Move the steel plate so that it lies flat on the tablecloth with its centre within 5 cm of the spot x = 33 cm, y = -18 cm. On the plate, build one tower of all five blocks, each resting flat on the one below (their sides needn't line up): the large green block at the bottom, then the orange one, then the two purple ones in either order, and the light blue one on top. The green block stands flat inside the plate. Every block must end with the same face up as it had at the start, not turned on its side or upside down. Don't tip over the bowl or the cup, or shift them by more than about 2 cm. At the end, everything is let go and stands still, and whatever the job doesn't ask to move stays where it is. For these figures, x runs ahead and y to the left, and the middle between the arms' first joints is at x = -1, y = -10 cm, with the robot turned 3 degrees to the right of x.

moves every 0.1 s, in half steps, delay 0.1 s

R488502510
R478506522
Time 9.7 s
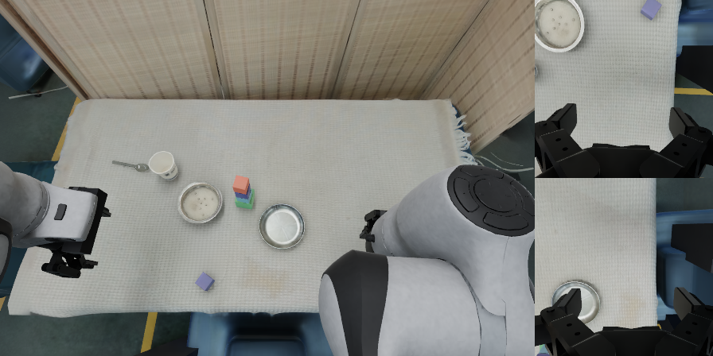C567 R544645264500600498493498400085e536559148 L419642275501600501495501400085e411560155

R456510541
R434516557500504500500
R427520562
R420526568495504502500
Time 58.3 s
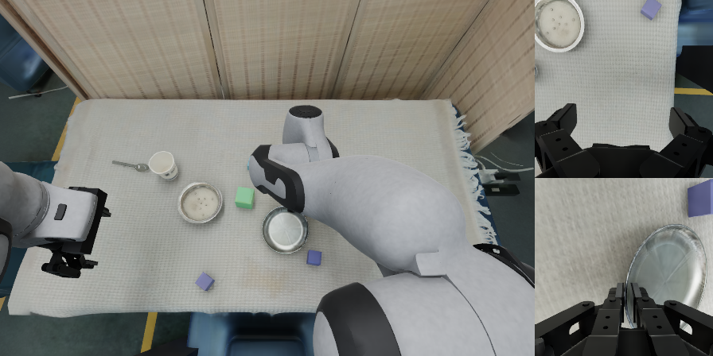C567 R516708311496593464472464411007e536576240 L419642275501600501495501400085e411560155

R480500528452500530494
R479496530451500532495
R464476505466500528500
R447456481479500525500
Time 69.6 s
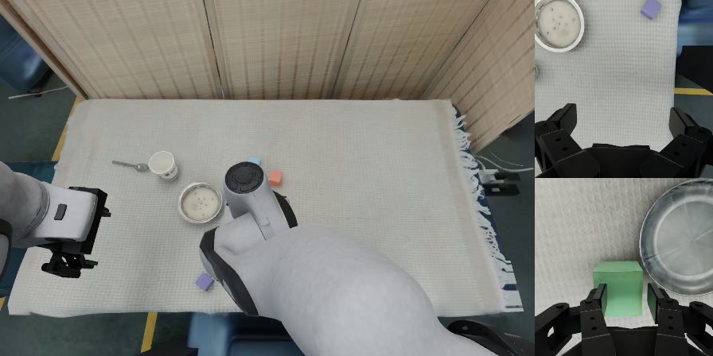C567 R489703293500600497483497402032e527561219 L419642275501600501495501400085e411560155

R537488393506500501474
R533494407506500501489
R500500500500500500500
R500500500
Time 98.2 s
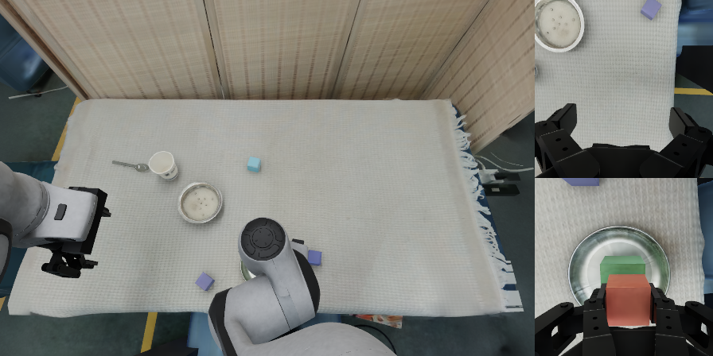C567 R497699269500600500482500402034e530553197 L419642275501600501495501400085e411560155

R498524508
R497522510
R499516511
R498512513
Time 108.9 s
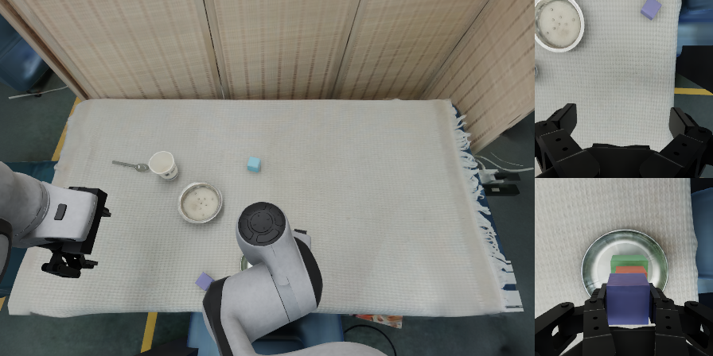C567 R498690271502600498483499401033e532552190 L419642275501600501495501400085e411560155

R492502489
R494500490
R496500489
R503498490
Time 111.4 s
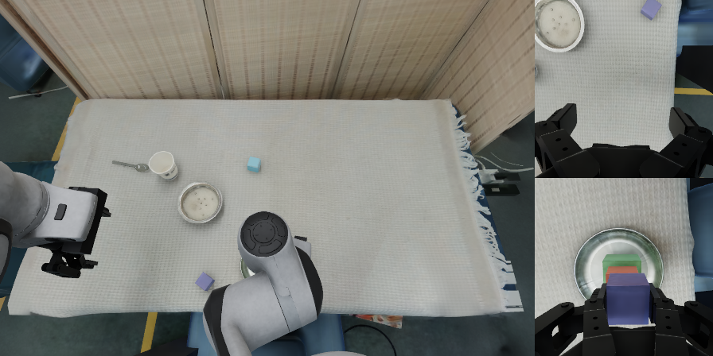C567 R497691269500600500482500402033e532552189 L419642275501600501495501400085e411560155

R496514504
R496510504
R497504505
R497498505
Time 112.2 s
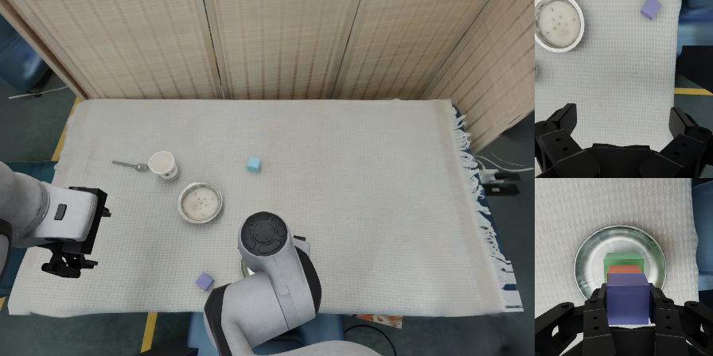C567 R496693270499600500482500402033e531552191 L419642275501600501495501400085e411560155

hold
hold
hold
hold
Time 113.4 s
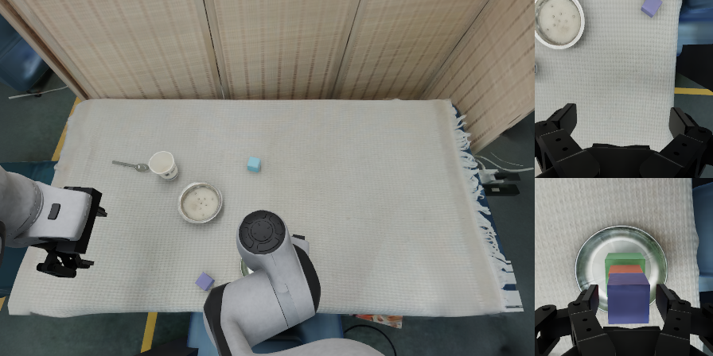C567 R496693270500600500483500402060e531552191 L415642275501600501495501400085e411560155

R503488495500500500519 L406500501
R504480493500500500507 L403498501
R505470489 L400498504
R497448492 L394498506
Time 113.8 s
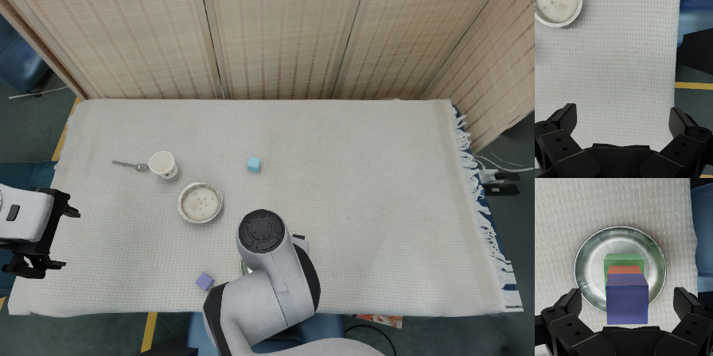C567 R497693270501600499483499402085e531552191 L402642275502600502496502400085e411560155

R490426493504502502500 L392500507
R483414494 L400502509
R454432489504512502500 L414506511
R426458479503520504500 L428506511
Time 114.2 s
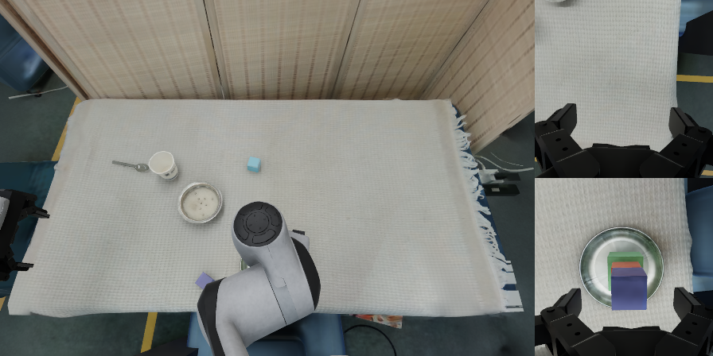C567 R496686271502600499482499402085e532552186 L388641274502600503496503400085e411560156

R406482474503524504500 L438508512
R399508470500524504500 L454506511496502503500
R399524470499526506500 L469506509
R399538475497526505500 L477506506
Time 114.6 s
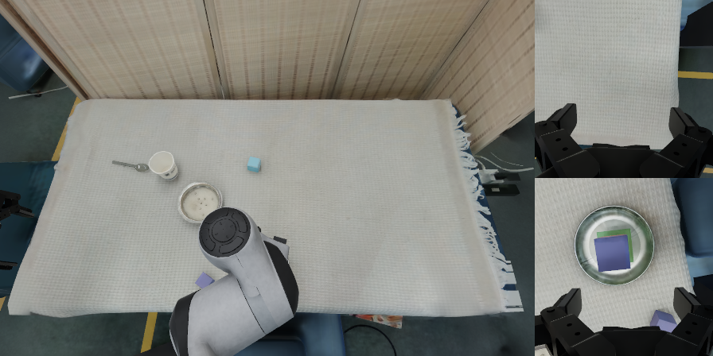C567 R484682267503600501469502405085e530552184 L381642275503600503496503400085e411559158

R399550479496528507500 L481506506496502503500
R400558482497528505500 L481504506496502503500
R403562484497526505500 L481504506496502503500
R410562487498524504500 L484504505
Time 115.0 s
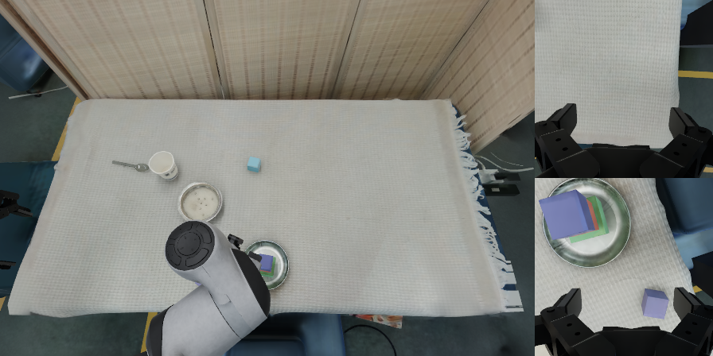C567 R472687264502600500457501410085e527552190 L381642275502600503496503400085e411558159

R421558488498520504500 L488504505
R433550491500518504500 L494504504
R444542492500514504500
R453534495500512504500
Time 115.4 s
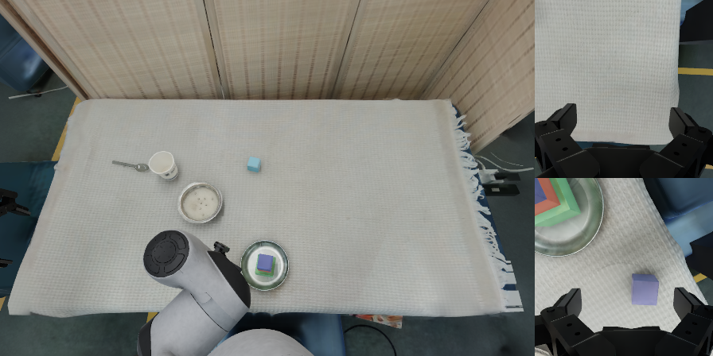C567 R462696262502600499446500416085e523555201 L379643276501600501495501400085e411557161

R464524496501506503500 L504498497
R471520495 L504496497
R476520495501502503500 L504498497
R478520494 L504498497
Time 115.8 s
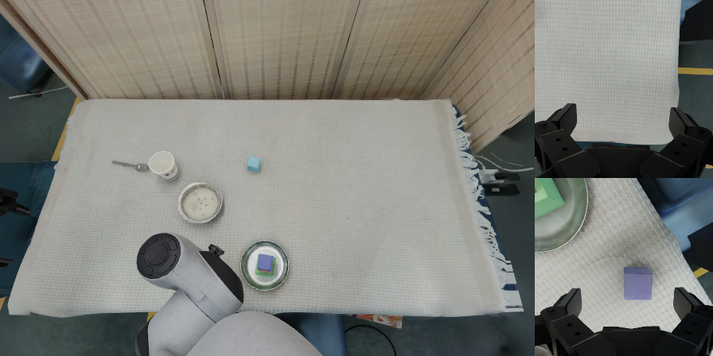C567 R459698262502600499444500417085e521556205 L378643276501600501495501400085e411557162

R479522492 L504498497
R479524492501502503500 L504498497
R479524492 L504498497
R482520496 L504498497
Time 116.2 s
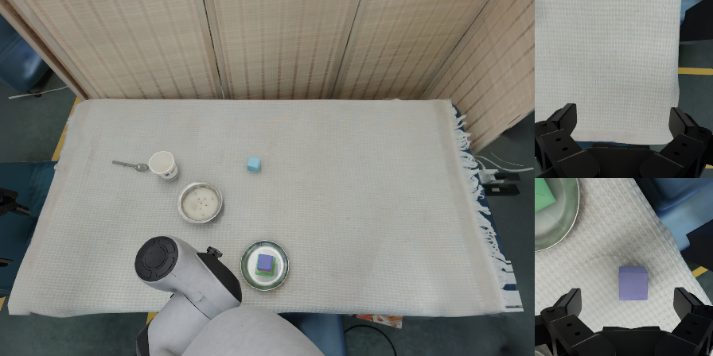C567 R457700261501600499443500418085e520557207 L378643276501600501495501400085e411557162

R485514499 L504498497
R490510502 L504498497
R492508503 L504498497
R492506503 L504498497
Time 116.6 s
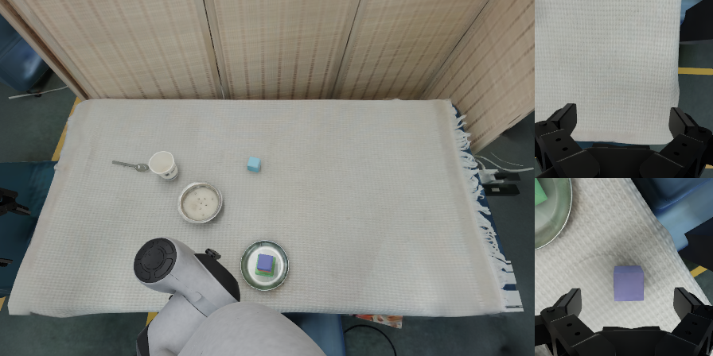C567 R456702260501600498442499418085e520558209 L378643276501600501495501400085e411557162

R493506501 L504498497
R494506499 L504500497
R496504500 L502502496
R498502499 L502504496
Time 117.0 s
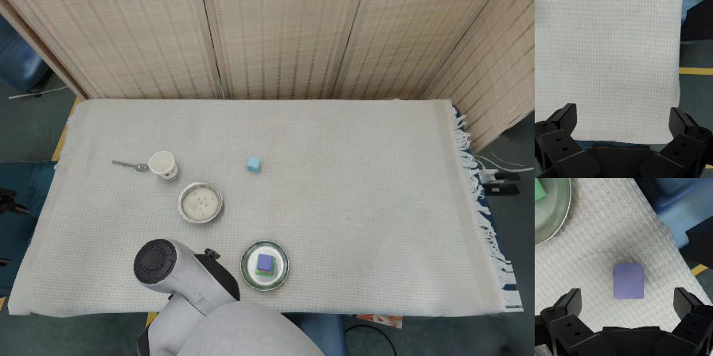C567 R455702260500600499442499418085e519558209 L378642276501600502495502400085e411557161

L502504496
L502504496
L502502496
hold
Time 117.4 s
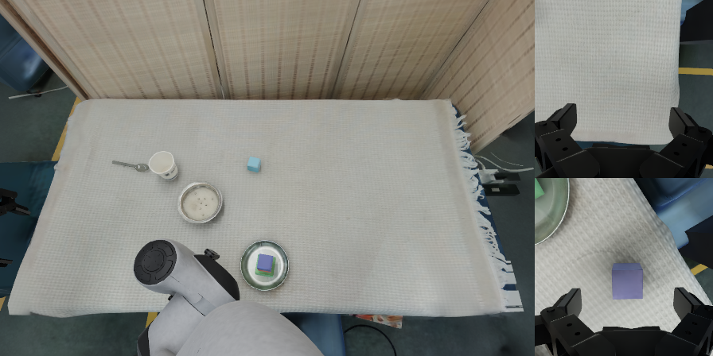C567 R455703260500600499442499418085e519558210 L379642276501600501495502400085e411557161

hold
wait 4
R496510504
R489520508
R487544509
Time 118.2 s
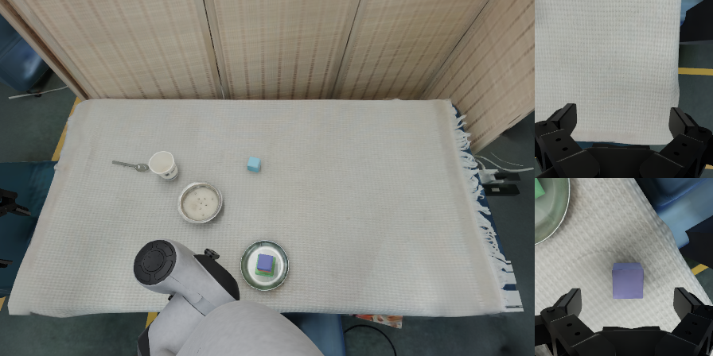C567 R455703261500600500443500418085e519559210 L379642276501600502495502400085e411558161

R484566505500498500500
R490576497
R497576492
R499558493
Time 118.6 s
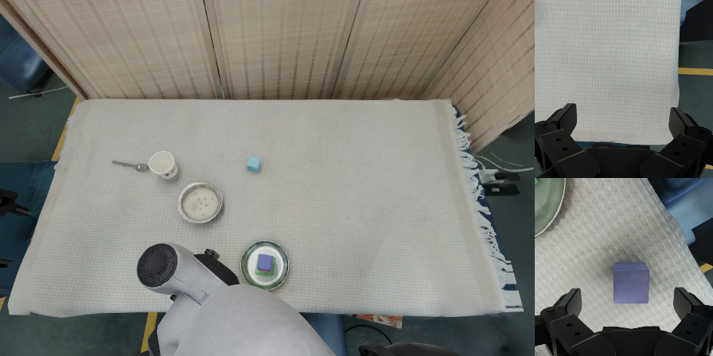C567 R454710261501600501443501418085e516562216 L379642276501600502495502400085e411558161

R497538496
R495518502
R494506504
R494502504500500500460
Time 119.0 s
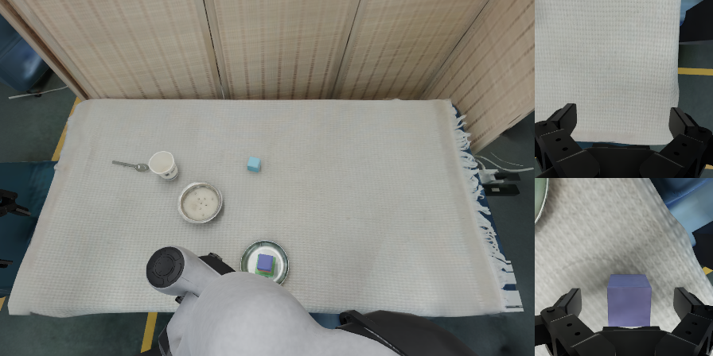C567 R455716260501600499443500418085e514565220 L379642276502600502495502400085e411558161

R495500502500500500460
R497502501500500500460
R498502499500500500460
R501502498500500500460
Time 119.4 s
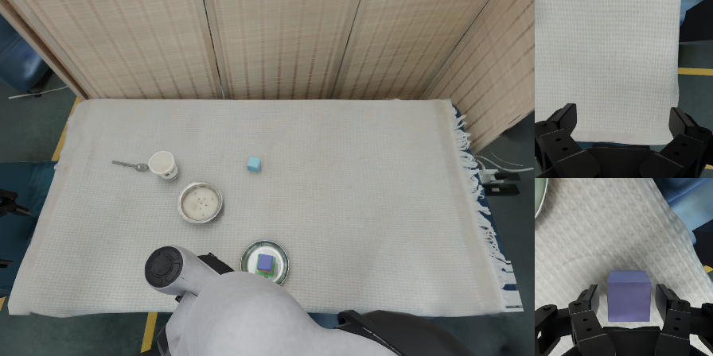C567 R454716261500600500443500418042e513565220 L379642276502600501495502400085e411558161

R501502498500500500460
R500500500500500500468
R500500500500500500468
R504484496500500500468
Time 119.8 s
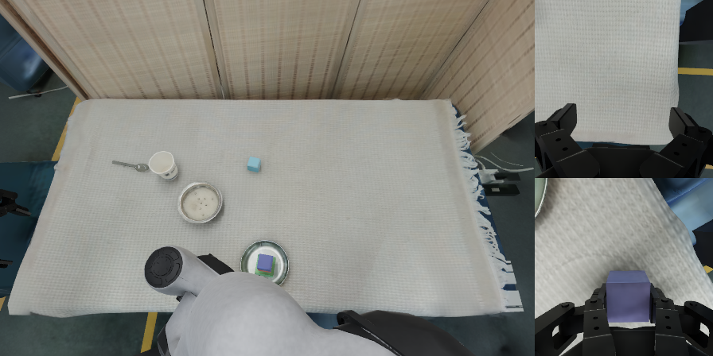C567 R454716261500600500443500418032e514565220 L379642276501600501495502400085e411558161

R509468491
R521428495500494500490
R532388498500486500490
R564354505500476500490
R568376502501480498490
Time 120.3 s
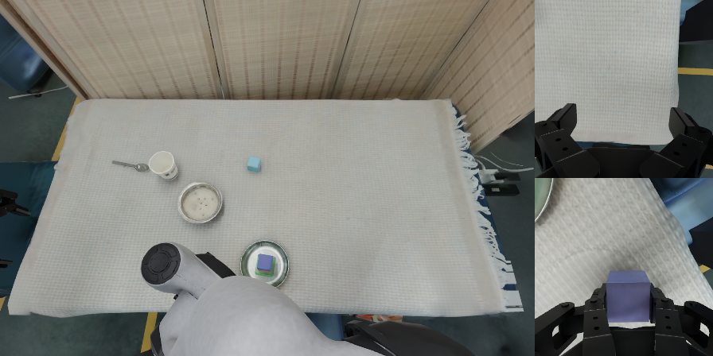C567 R453710262499600499446499416032e516562216 L379642276501600501495502400085e411558161

R595376502504476497490
R614386496502472496490
R629384497501466498490
R647386501501466498490
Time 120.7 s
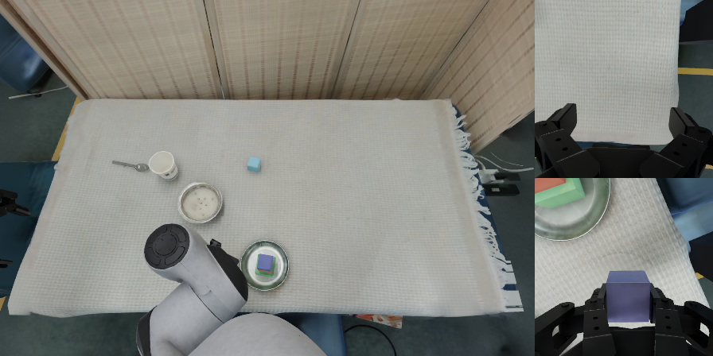C567 R462693265499600499456499410032e523555201 L379642276501600501495502400085e411558161

R615414497503476499490
R620422497503476499490
R608448493500476500490
R601466494499476502490
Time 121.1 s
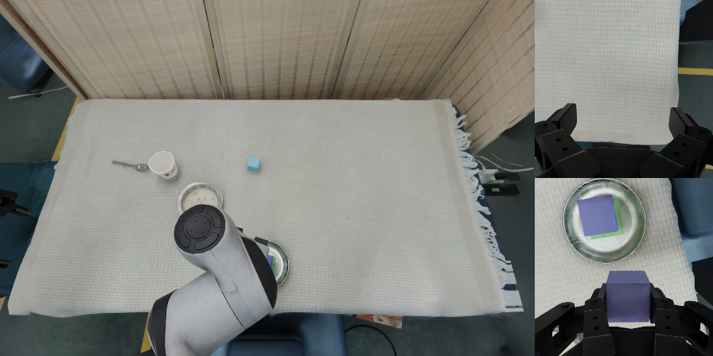C567 R480679270501600500470501405032e530552186 L379642276501600501495502400085e411558161

R591480496499480502490
R575488492499484502490
R562490488497486501490
R546498483497488501490
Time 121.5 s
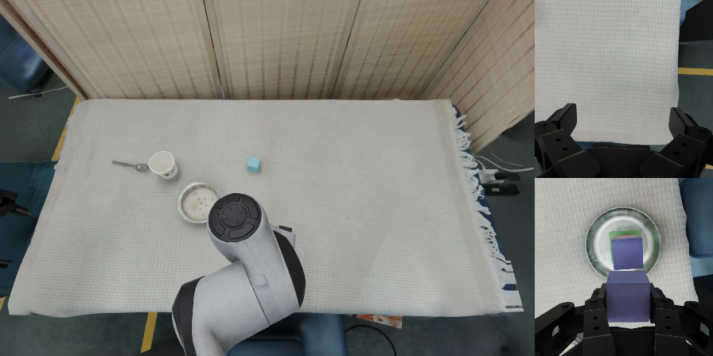C567 R490678273501600500478501403033e532551182 L379642276501600501495502400085e411558161

R537504478499490502490
R532510476499492502490
R529512477499494502490
R528514480501494503490
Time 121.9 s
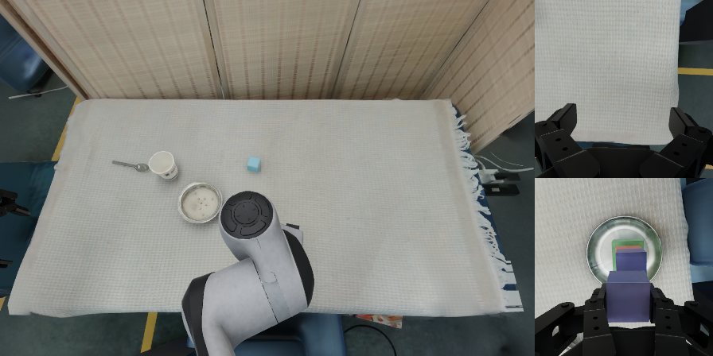C567 R493679272501600499480499402033e532551182 L379642276501600501495502400085e411558161

R526514484501494503490
R523514485501494503490
R520510486
R518506486
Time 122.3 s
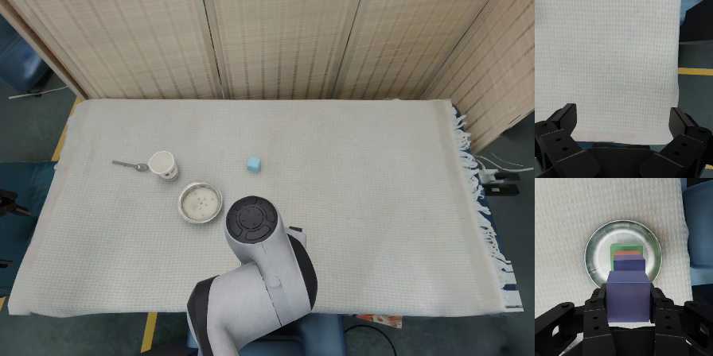C567 R494681271501600500481500402033e533551182 L379642276501600501495502400085e411558161

R517504488
R516504490
R516504490
R516504490
R514502489
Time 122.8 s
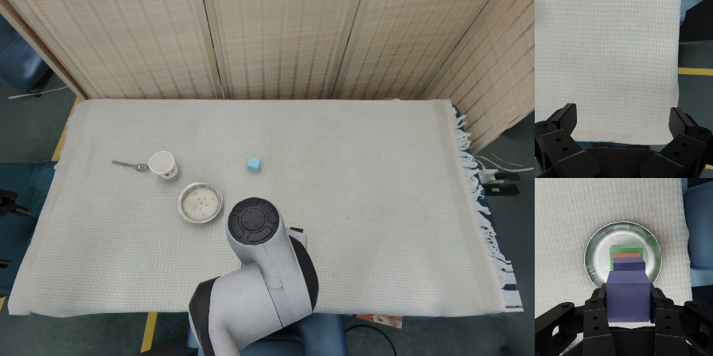C567 R495682271501600499482500402033e533551182 L379642276501600501495502400085e411558161

R507498490
R502494492
R498492495
R498490495
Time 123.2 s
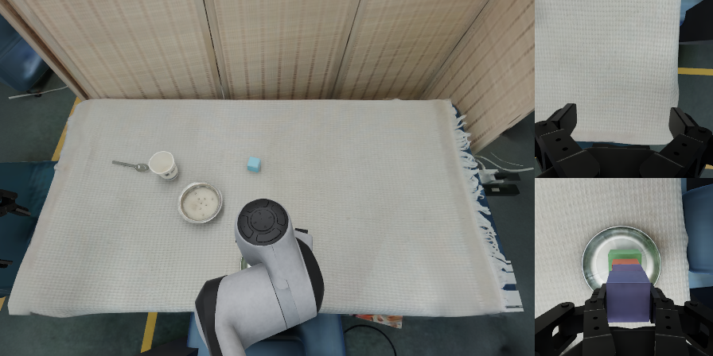C567 R497683270500600499483499402033e533551182 L379642276501600501495502400085e411558161

R497494496
R499496497
hold
hold
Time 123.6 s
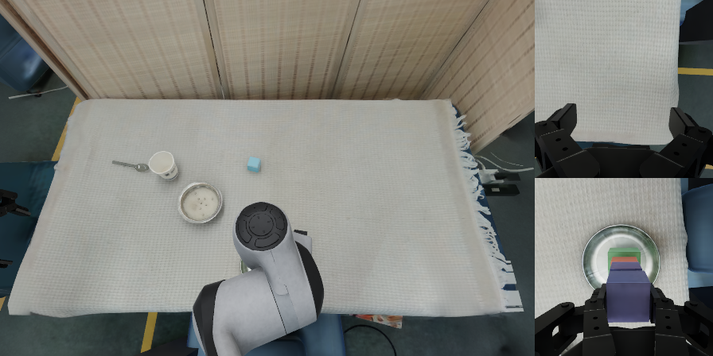C567 R496681270500600500483500401033e533551180 L379642276501600501495502400085e411558161

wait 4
R497508501
R497514501
R495520502
R494524504
R493522505
R494520508
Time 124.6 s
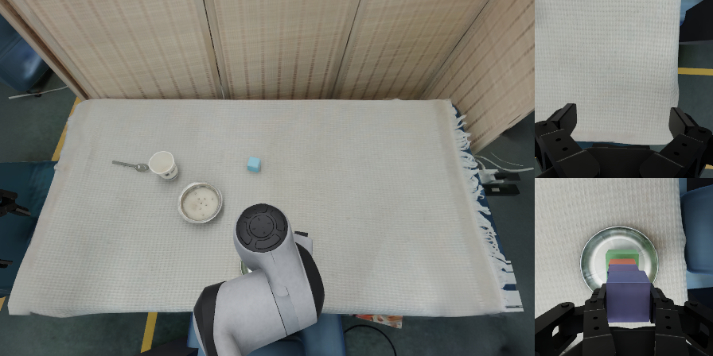C567 R497682269500600500483500401033e533551180 L379642276501600501495502400085e411558161

R493518510
R493516510
R493516510
R493516510
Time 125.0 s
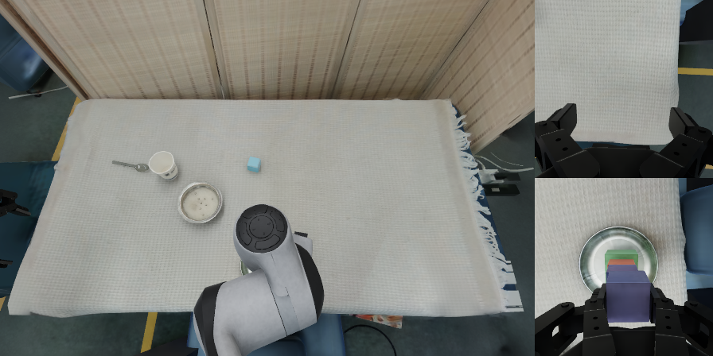C567 R497683269500600500483500401033e532551180 L379642276501600502495502400085e411558161

R494514508
R496512507
R496504507
R497498505
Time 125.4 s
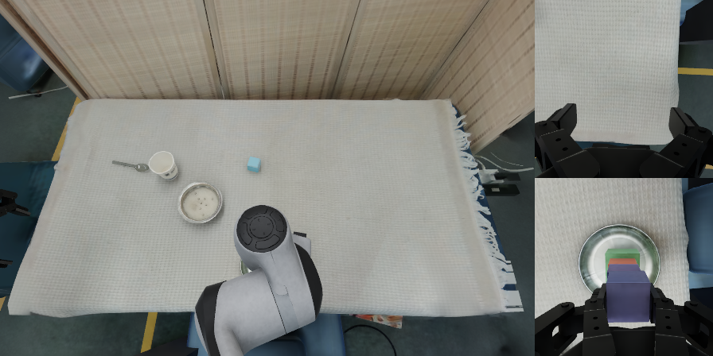C567 R496685269500600500483500401033e532551183 L379642276501600502495502400085e411558161

R497496505
R498496504
R499496502
hold
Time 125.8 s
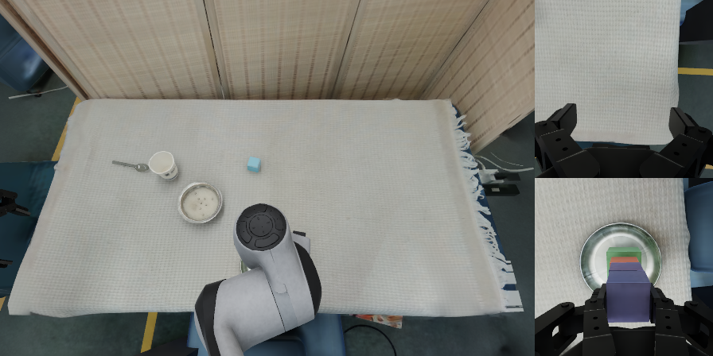C567 R496685270499600500483500402033e532551183 L379642276501600502495502400085e411558161

hold
hold
hold
R503500499499500497540
R503498499501500498540
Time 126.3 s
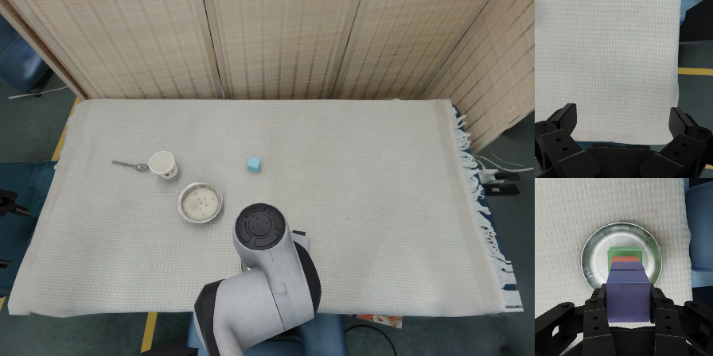C567 R496685270500600500483500402033e532551183 L379642276501600501495502400085e411558161

R501498498500500500540
R501498498500500500540
R503482495500500500532
R505468489500500500520
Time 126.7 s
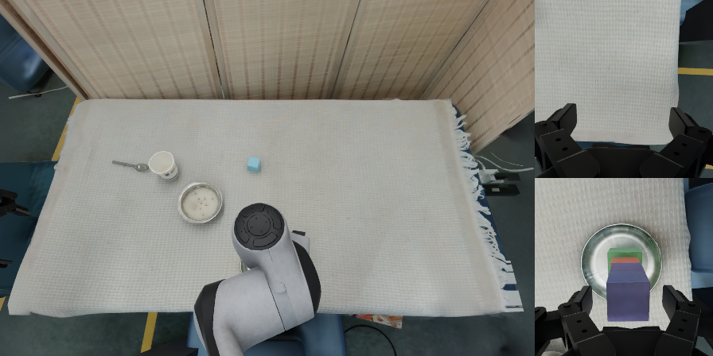C567 R496685270501600499483500402077e532551183 L379642276501600501495502400085e411558161

R502436510500500500508
R498408530
R496416558
R496438581505502503500
